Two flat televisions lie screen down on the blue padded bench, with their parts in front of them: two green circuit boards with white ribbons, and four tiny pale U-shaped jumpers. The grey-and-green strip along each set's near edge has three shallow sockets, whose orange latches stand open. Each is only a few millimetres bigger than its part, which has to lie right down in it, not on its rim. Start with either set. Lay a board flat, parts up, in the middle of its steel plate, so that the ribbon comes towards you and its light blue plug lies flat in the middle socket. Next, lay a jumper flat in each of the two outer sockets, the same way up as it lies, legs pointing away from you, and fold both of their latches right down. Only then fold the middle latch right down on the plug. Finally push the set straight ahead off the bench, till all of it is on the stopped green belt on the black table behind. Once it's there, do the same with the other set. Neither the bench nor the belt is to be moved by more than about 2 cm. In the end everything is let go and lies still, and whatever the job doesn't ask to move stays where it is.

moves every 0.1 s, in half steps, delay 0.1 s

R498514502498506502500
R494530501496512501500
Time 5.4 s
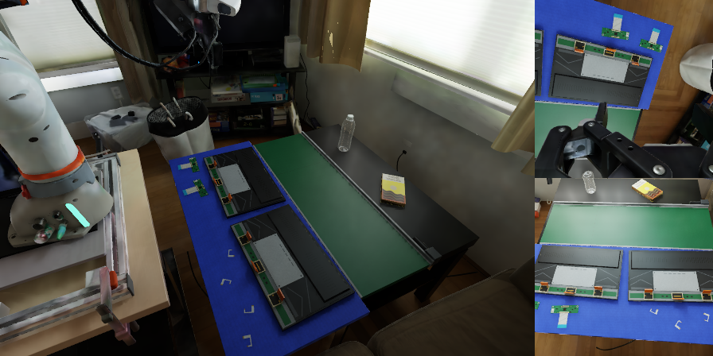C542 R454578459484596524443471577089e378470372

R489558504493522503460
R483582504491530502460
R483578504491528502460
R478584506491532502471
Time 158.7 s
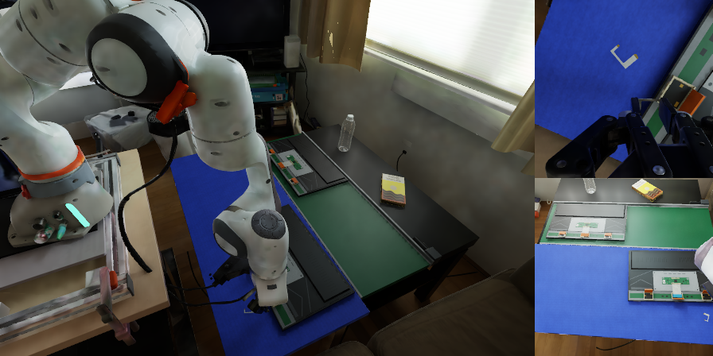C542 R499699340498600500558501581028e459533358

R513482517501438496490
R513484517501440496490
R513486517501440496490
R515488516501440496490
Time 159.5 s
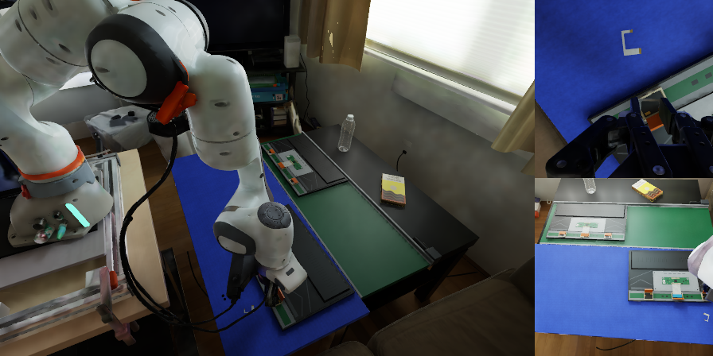C542 R502700345498600500504500600028e459533358

R517504508501452496490
R517508506501454494490
R516512503503458495490
R516514503503460495490
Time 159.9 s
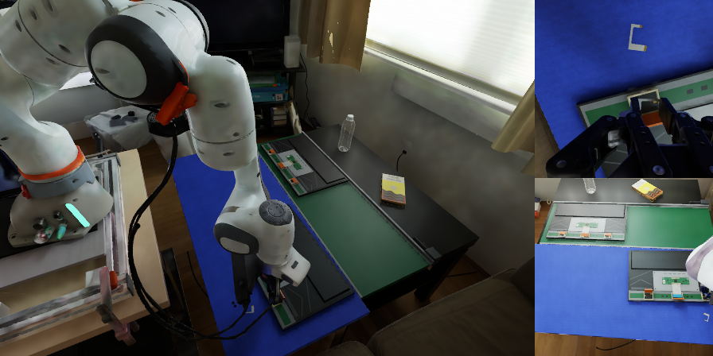C542 R502700347498600499482500598028e459534358

R516514501501464494490e501518488
R516514499501468494490
R518512500501472494490
R518510500501474494490
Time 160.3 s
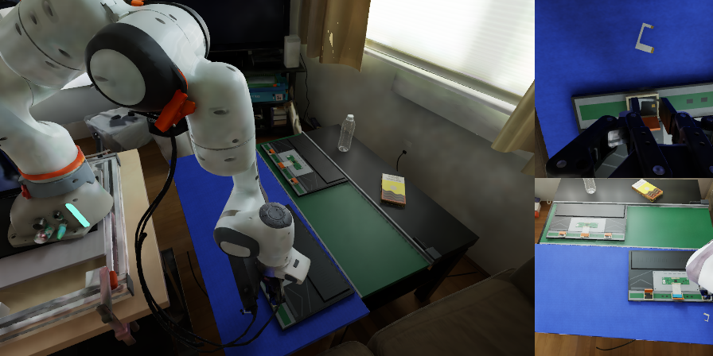C542 R502702347497600500466499594028e459535356

R518512500501480494490
R516514499501484494490
R516514499501490494490
R516512499501492494490
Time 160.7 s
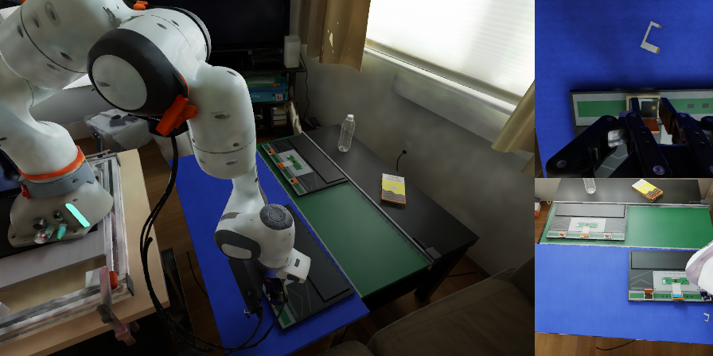C542 R502703347497600500459499591028e460537356

R516508499501494494490
R516506499501494494490
R516504499501494494490
R516504499501494494490
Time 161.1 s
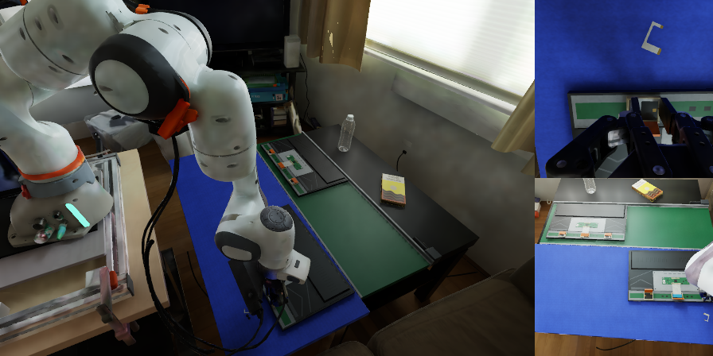C542 R502705347497600500459499591028e460538356

R516504499501494494490
R516504499501494494490
R516504499501494494490
R516504499501496494490
R514504501501496494490
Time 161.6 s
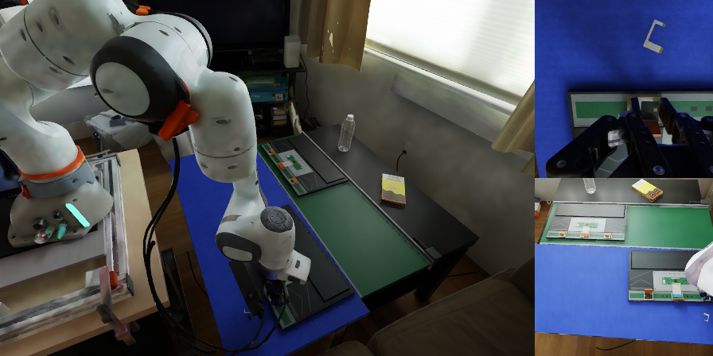C542 R503705347498600500457499590028e460539356

R508504500
R504506501
R502504500
R500504500
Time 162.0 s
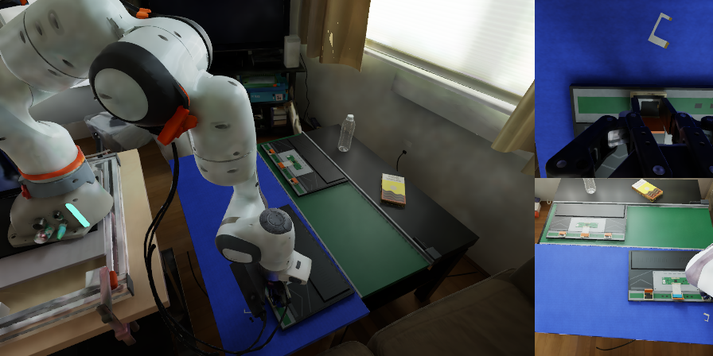C542 R504706347500600500456500590028e460540355

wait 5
R500500502
R499500504500504500490
hold
hold
hold
hold
R498500502500504500515
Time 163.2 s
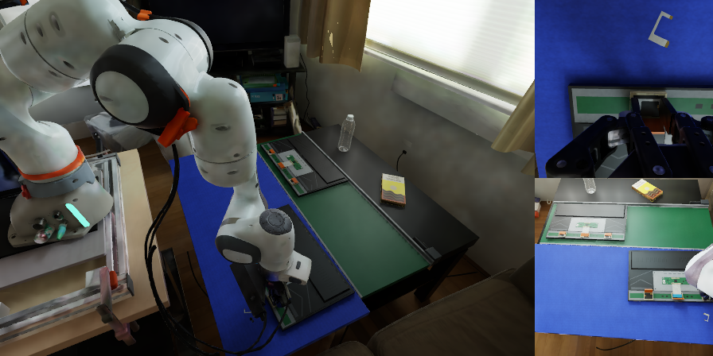C542 R504706347500600501456500590028e460540355

R498500502500504500515
R498500502500502500515
R498500500500502502507
R500498500
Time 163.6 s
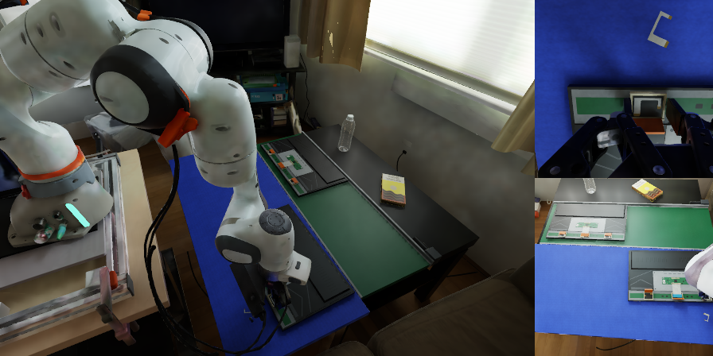C542 R504706347500600501457500590043e460541355

R500498500
hold
hold
hold
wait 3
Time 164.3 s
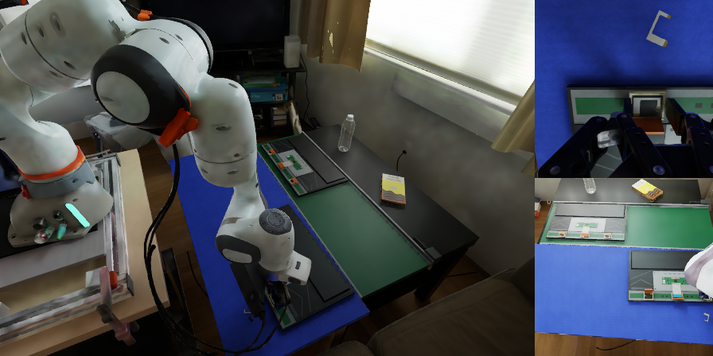C542 R504706347500600501457500591043e460541355

hold
R497498497
R497498497
R498498498
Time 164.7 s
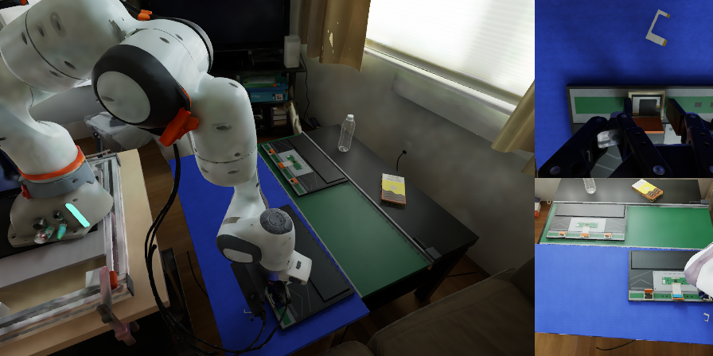C542 R504706348500600501457499590043e460541355

R499498496
hold
hold
hold
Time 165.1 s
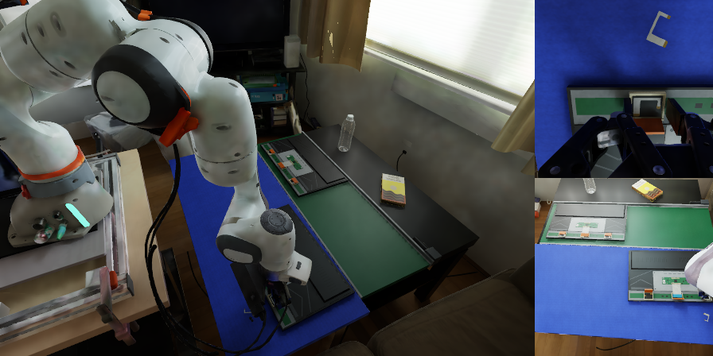C542 R504706347499600500457499590043e460540355

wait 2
R500482502
R500466500
R496452499500492500500
R488444499500486500500
R472448498500470500500
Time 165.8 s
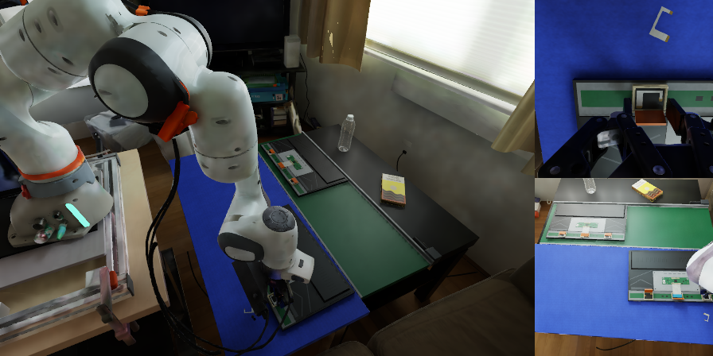C542 R506703347500600500457500590043e460538355

R460454495500456500500
R451466491500446500500
R447474489502444500500
R448482487502442498500
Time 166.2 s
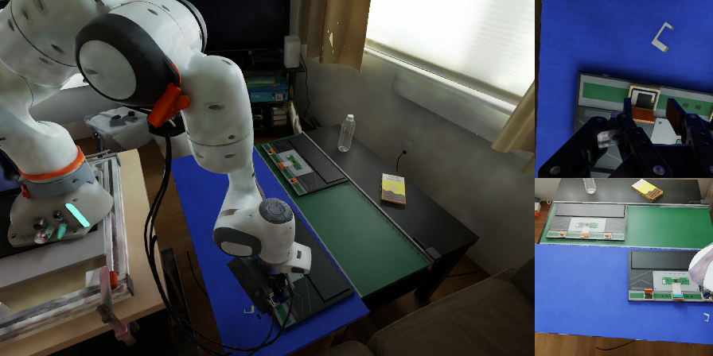C542 R502698346499600499440500580043e458532355

R450486487503442497500
R453488490503440495500
R455490492503440495500
R456494495503440495500
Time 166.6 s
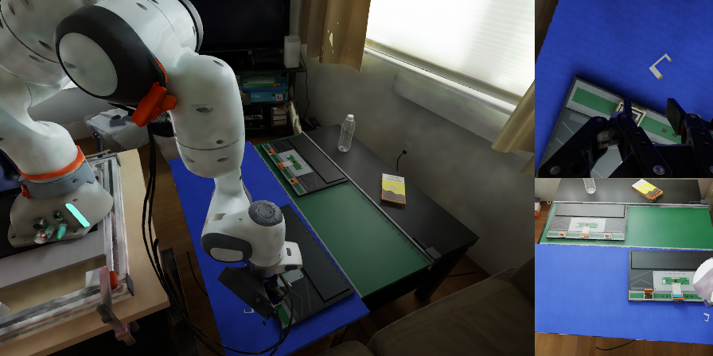C542 R495697343497600499421498561043e457530351

R458498495504440493500
R462504496506440493500
R466510499506440493500
R473518500506444493500
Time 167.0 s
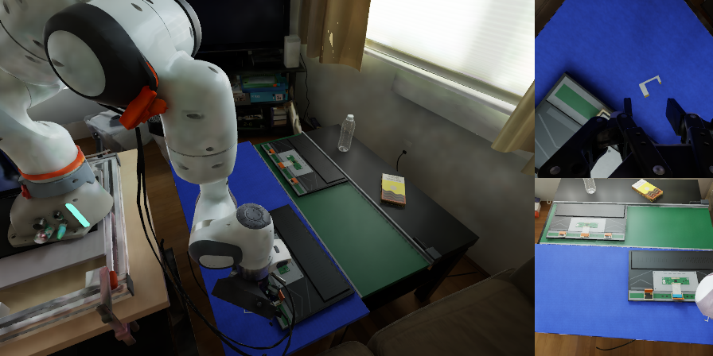C542 R489698341496600498407497536043e456530349

R481526504506448493500
R490534508506452493500
R496538511508456491500
R504536511508462491500
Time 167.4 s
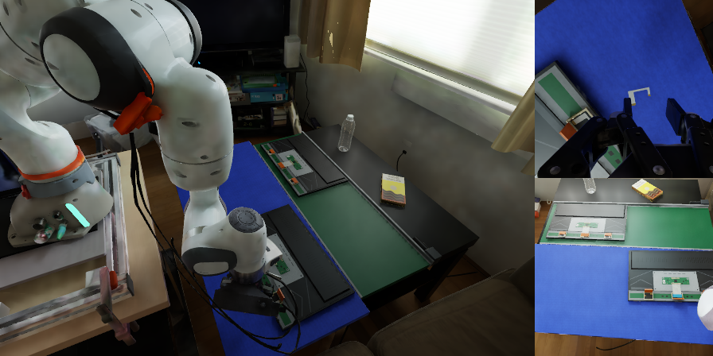C542 R484700340496600497401496513043e456531347

R510536510506466491500
R512534509506474491500
R512534509506480491500
R512530509506486491500
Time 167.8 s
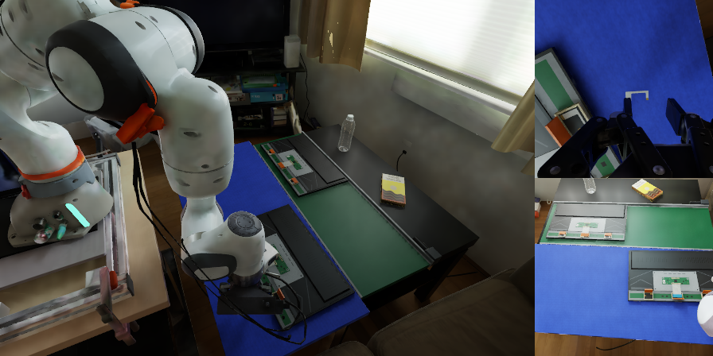C542 R484703340496600498400496499043e456534346

R512526511506490491500
R512522511506492491500
R512520511506492491500
R510518510506494491500
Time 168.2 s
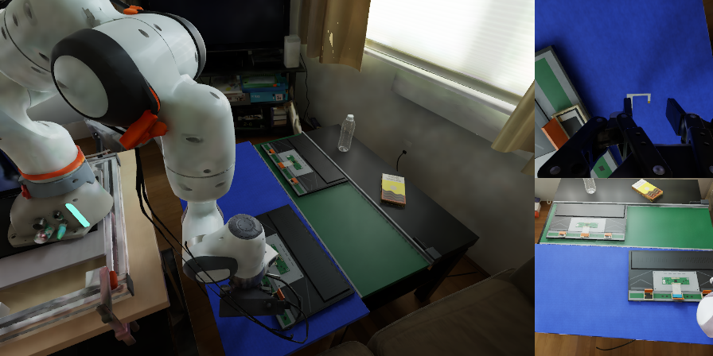C542 R484704340496600498400496497043e457536346

R510518510506494491500
R510518510506494491500
R510518512506494491500
R510518512506494491500
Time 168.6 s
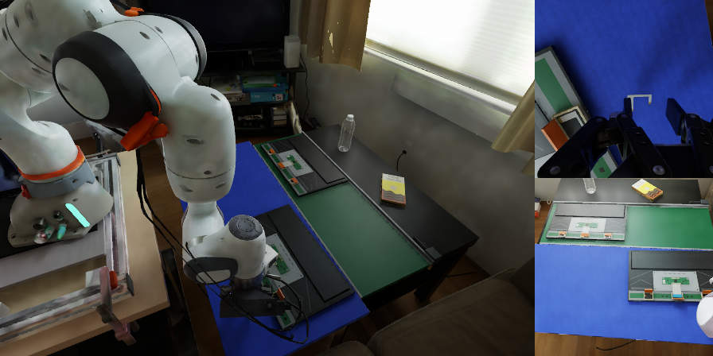C542 R484705340496600497400496496043e457536346

R510518512506494491500
R510516512506494491500
R510516510506494491500
R510516510506494491500
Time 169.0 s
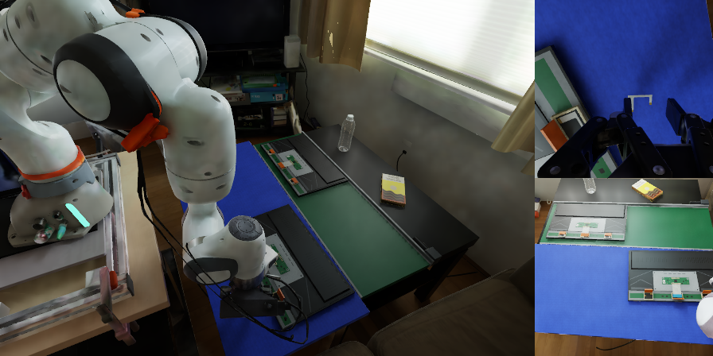C542 R484706340496600498400496496043e457537346

R510518510506494491500
R506518510506496493500
R503514505503498495500
R505508505
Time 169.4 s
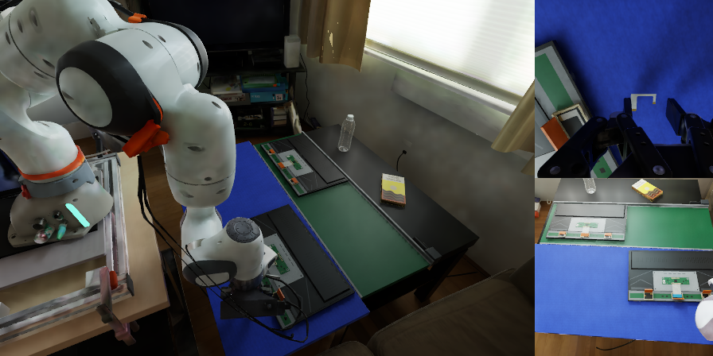C542 R485707341498600499400498495043e457539346

R505504503
R505502503
R503502503
R502502502
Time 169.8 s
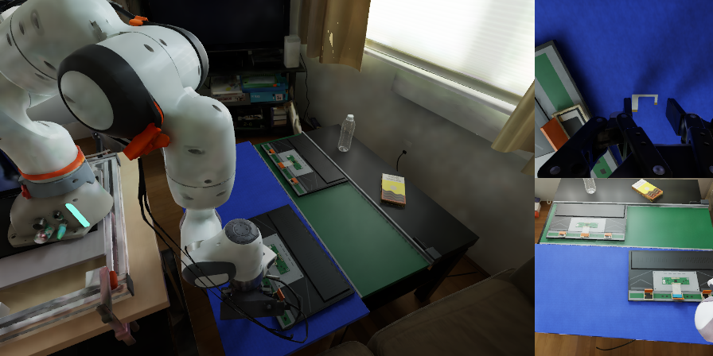C542 R485708341499600499400499495043e457540346

hold
hold
hold
hold
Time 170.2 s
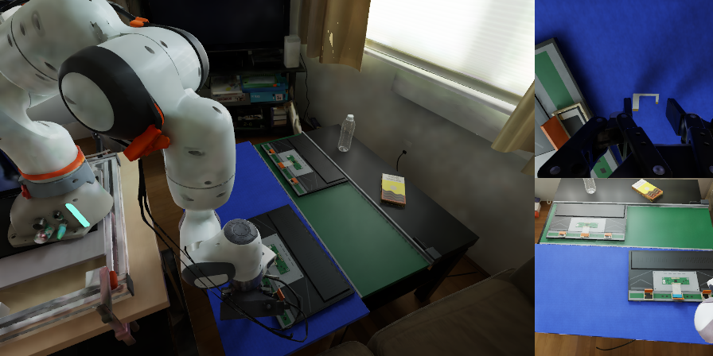C542 R485708341500600500400500494043e457540346

hold
R500504500
R502508500
R502510500
R502512500
R500510502
R500508502
R500506502
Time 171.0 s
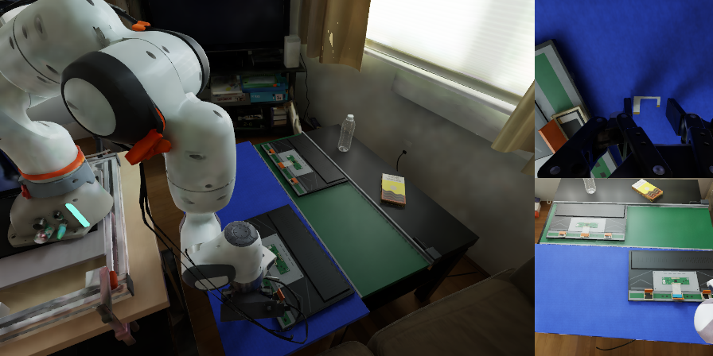C542 R485709341500600500400500494043e457542345

R502506500
R502506500
R502506500
R500506502
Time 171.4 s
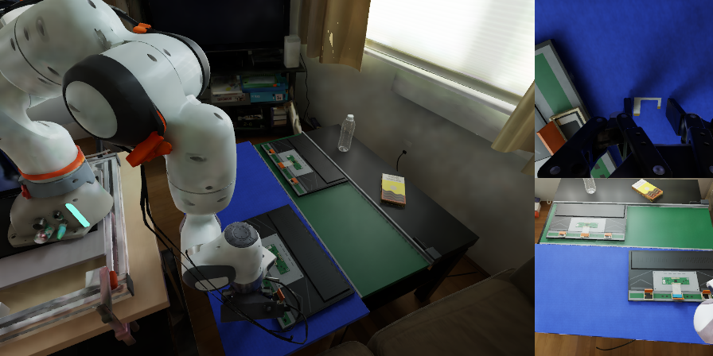C542 R485710341500600500400500494043e458542345

R500506502
R500504502
R500504500
R502504500
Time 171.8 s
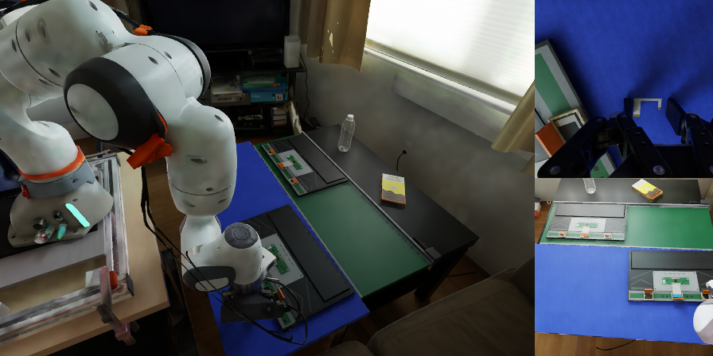C542 R485711341500600500400500494043e458543345

R502506500
R502506500
R502508500
R502508500
R502508500
R502508500
R502508500
R502508500
R502508500
R502508500
R502508500
R502506500502500500495
R502506500502500500495
R502506500502500500492
R503504503
